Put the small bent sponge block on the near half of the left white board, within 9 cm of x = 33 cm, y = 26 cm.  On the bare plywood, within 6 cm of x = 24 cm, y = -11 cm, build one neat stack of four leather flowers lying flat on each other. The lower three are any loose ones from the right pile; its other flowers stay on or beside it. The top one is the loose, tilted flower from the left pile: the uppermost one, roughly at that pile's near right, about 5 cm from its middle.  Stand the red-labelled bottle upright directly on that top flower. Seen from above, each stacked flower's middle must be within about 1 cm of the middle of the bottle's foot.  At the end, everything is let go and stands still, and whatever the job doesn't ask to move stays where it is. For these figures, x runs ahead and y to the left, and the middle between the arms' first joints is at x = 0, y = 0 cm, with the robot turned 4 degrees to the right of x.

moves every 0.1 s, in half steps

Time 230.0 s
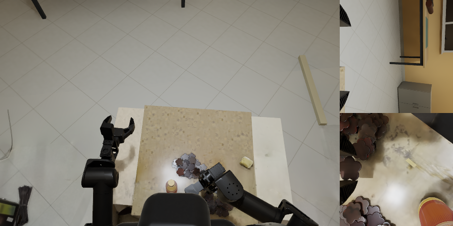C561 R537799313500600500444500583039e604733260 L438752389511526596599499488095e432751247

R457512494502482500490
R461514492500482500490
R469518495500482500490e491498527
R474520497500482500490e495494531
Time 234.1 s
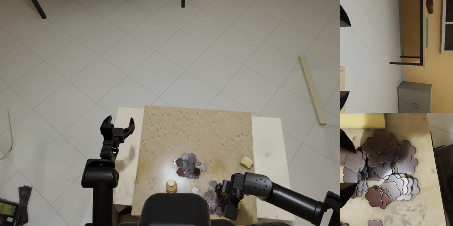C561 R559802309493599511404490525047e626702260 L438752389511526596599499488095e432751247

R514506499504486502500
R518506498502488498500
R514504501502492498500
R510506501502494500500
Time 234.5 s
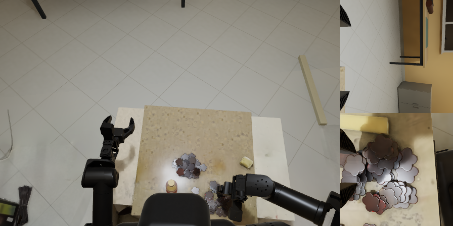C561 R561803308492599512402490517047e627701260 L438752389511526596599499488095e432751247

R510508501502494500500
R508510501
R506512501
R502508502
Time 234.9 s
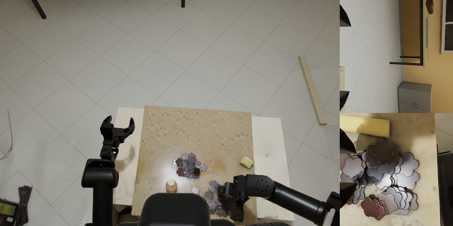C561 R562805309491599513402490515047e627701260 L438752389511526596599499488095e432751247

hold
hold
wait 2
R502506500494502501500
R502512500488506501500
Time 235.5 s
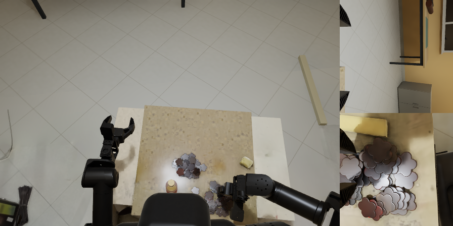C561 R562807308491599510402490516047e626702260 L438752389511526596599499488095e432751247

R503512506486508499500
R501506506492504501500
R501506508
R500508504
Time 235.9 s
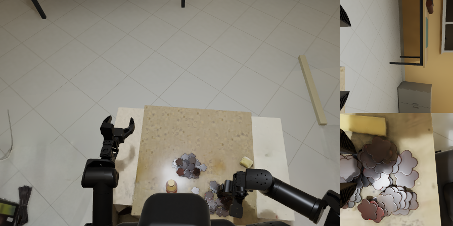C561 R562808309491599505402490519047e625704262 L438752389511526596599499488095e432751247

R500510502
R498512500
R500508500
R500500500
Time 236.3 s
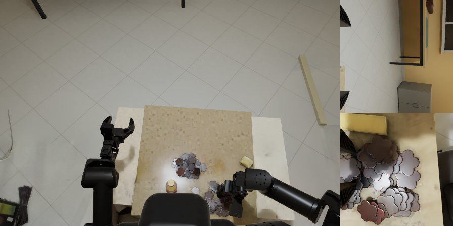C561 R562810309491599505402490519048e624705262 L438752389511526596599499488095e432751247

hold
R500498500
R502496500
hold
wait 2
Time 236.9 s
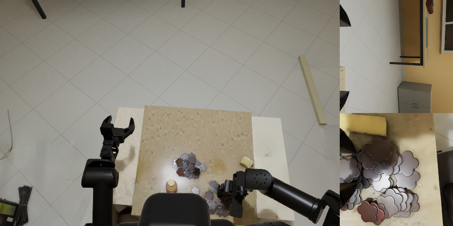C561 R563809309491599505402490519048e624705262 L438752389511526596599499488095e432751247

hold
R500498500500500500481
R500500500500500500481
R500500500500500500485
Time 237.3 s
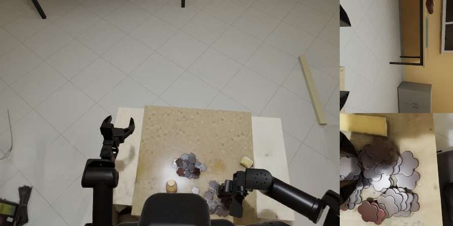C561 R563809309491599505402490519039e625705262 L438752389511526596599499488095e432751247

R500502500500500500490
R500502500500500500490
R500502500500500500490
R500486500
R500472500
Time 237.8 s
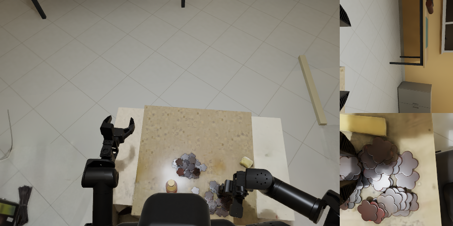C561 R563808308491599505402490519039e625704262 L438752389511526596599499488095e432751247

R500476502
R500490504
hold
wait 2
R488476501500506498490
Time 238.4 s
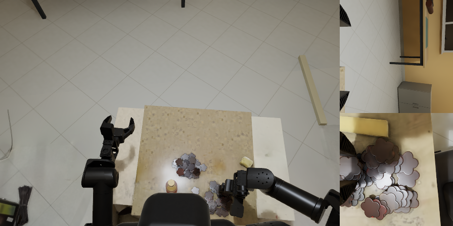C561 R563806309491599505402490519039e625703262 L438752389511526596599499488095e432751247

R476456502500512498490
R448460505500512498490
R434476504498510498490
R438486502498506502490
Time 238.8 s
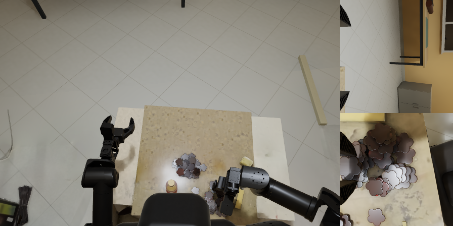C561 R553799310494600504404493528039e623707264 L438752389511526596599499488095e432751247

R442492502498508500490
R434498503498512498490
R426500499498514500490
R436502500498514498490
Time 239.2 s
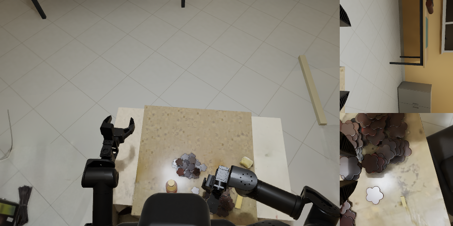C561 R541798311496600504407495537039e616716267 L438752389511526596599499488095e432751247

R444506500498512498490
R447510497496512498490
R460516498496514498490
R462518500498514498490
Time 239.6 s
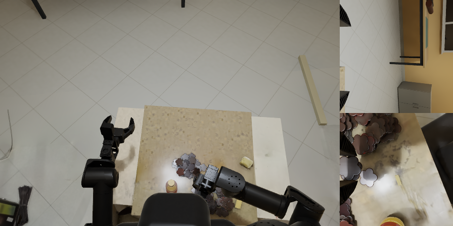C561 R532800311498600503411497546039e609725269 L438752389511526596599499488095e432751247

R472522497498514496490
R475524494496514498490
R483526494496514498490
R487526495496514496490
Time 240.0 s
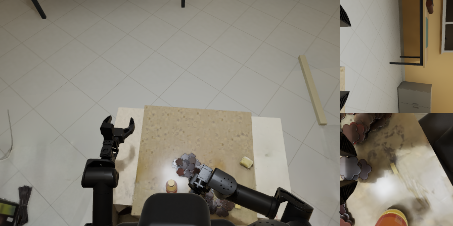C561 R527804312500600501416499555039e603730270 L438752389511526596599499488095e432751247

R491526493496508498490
R493522495
R498516496
R497514494
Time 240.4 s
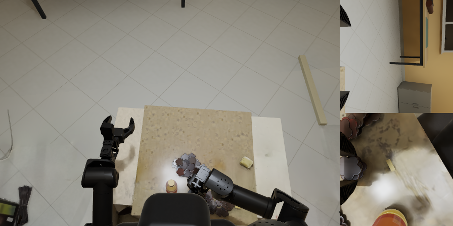C561 R526807311500600500418500557039e601732269 L438752389511526596599499488095e432751247

R500514496e501496510
R499514494e501494510
R502512500502498498514
R502514500500500498509
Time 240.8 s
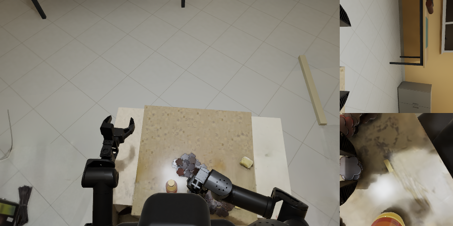C561 R526810311500600500417500556043e601731271 L438752389511526596599499488095e432751247

R500510498500500500507
hold
hold
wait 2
R500480504502506504500
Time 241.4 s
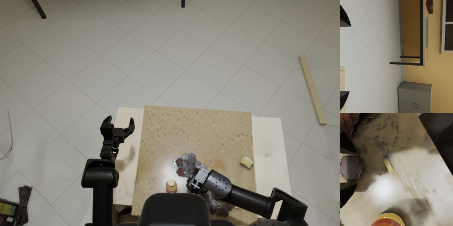C561 R526810311500600501418499557047e601731270 L438752389511526596599499488095e432751247

R501460510505512508500
R505458530505514510500
R508468539505514510500
R511478547507514509500
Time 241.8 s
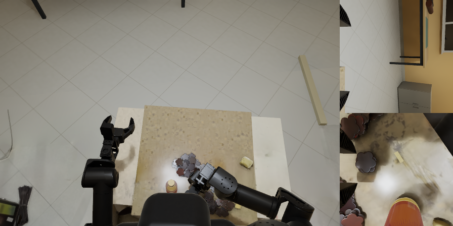C561 R527803317493600505424492564047e604729269 L438752389511526596599499488095e432751247

R509486545507514509500
R508494541507514507500
R510498537507516507500
R509500533505516510500
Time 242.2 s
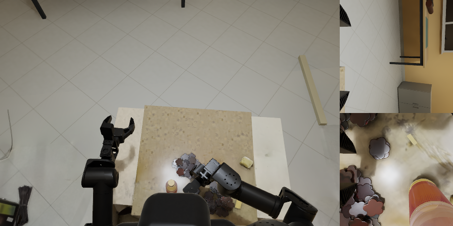C561 R528801325488599511431484571047e605728269 L438752389511526596599499488095e432751247

R509502529505514510500
R509504527505514508500
R506506523505514508500
R504506522505516510500
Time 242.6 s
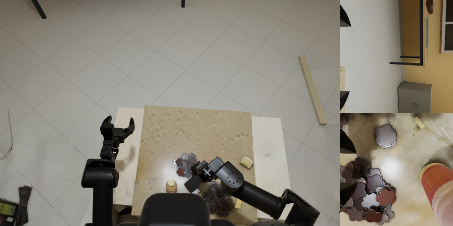C561 R529802330482597516440476576047e606728267 L438752389511526596599499488095e432751247

R504508516505514508500
R503506510502510504500
R501508508502506504500
R499510510503508506500
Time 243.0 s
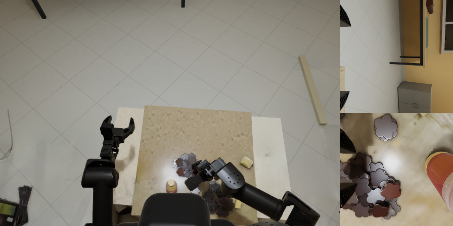C561 R529803333480596520446472579047e606729266 L438752389511526596599499488095e432751247

R502510504502506504500
R500510502
R498512504
R498508502
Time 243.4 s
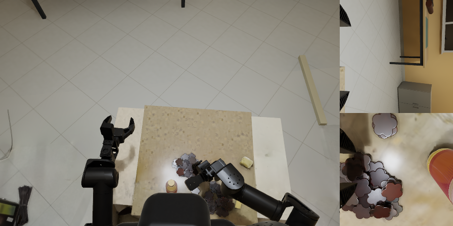C561 R529805333479595521448471580047e606730265 L438752389511526596599499488095e432751247

hold
hold
hold
R499504506498506504500
R499508508497512506500
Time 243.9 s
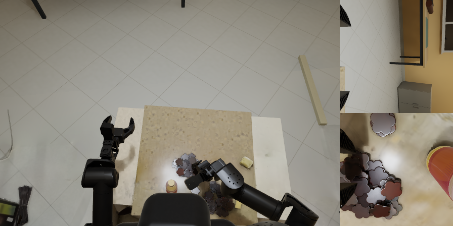C561 R528806334478595521450470581047e605730265 L438752389511526596599499488095e432751247

R503512508495516509500
R500510502495512507500
R500510502498506502500
R498512502
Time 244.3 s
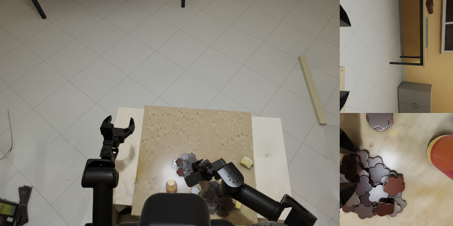C561 R528807335476595521457470585047e604731264 L438752389511526596599499488095e432751247

R498514502
R498514500
R498508500
hold
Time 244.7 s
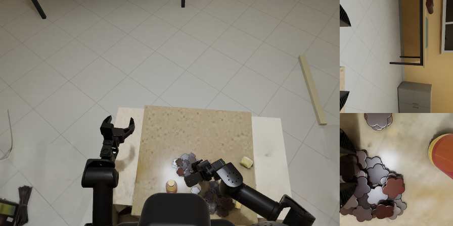C561 R528809335476595521457470585047e603732264 L438752389511526596599499488095e432751247

R500500500
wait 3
R500500500500500500481
R500500500500500500481
R500500498500500500484
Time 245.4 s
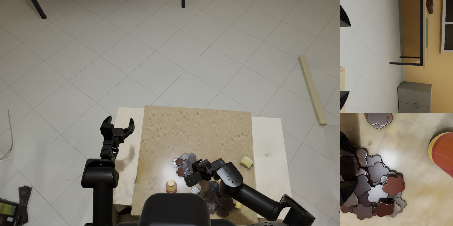C561 R528809336476595521457470585041e603732264 L438752389511526596599499488095e432751247

R502504496498500500488
R502504496498500500488
R502504496498500500488
R503488494
R505474493
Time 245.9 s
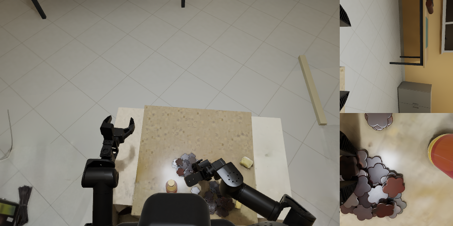C561 R528807335476595520457471585041e603732264 L438752389511526596599499488095e432751247

R504478498
R500490500
hold
hold
R512486481497494494490
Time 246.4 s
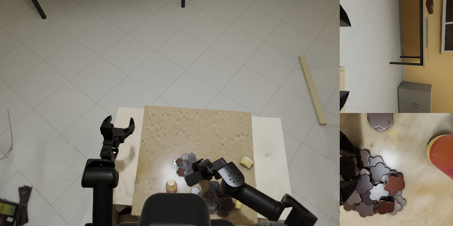C561 R529805334476595520456471585040e605730264 L438752389511526596599499488095e432751247

R523474466495490490490
R529480451493488489490
R533494443493486489490
R516502438493486489490
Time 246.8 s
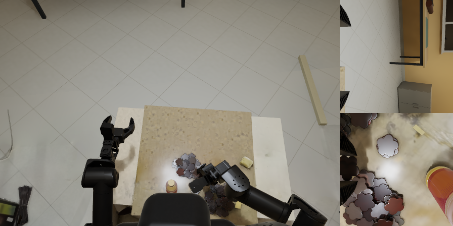C561 R535802325483598514447479582040e610727263 L438752389511526596599499488095e432751247

R500504440493486489490
R481502450493486489490
R474502458491486489490
R467500471493486491490
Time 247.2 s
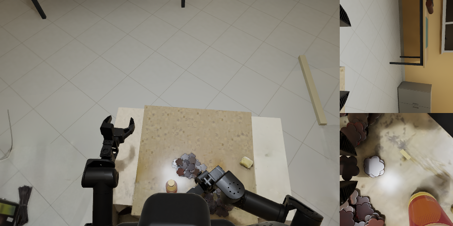C561 R532803315490599507438489577040e608728263 L438752389511526596599499488095e432751247

R470502479495486490490
R474508482493488489490
R479510486493488489490
R487506493495492494490
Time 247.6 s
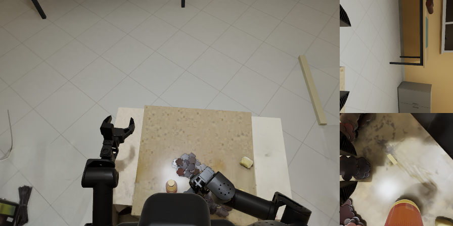C561 R527805311497600501431497572040e602732267 L438752389511526596599499488095e432751247

R491508495498494496490
R493510495497494494490
R493508495498496496490
R496508498
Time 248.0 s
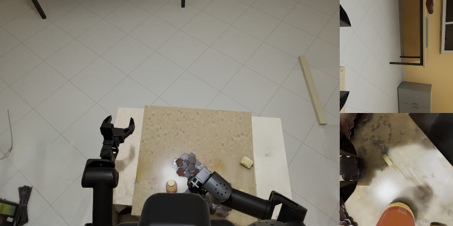C561 R526807310500600500429500570040e600733268 L438752389511526596599499488095e432751247

R498510500e501494512
R498512498e501494512
R502510502502500498514
R502512500500500500508
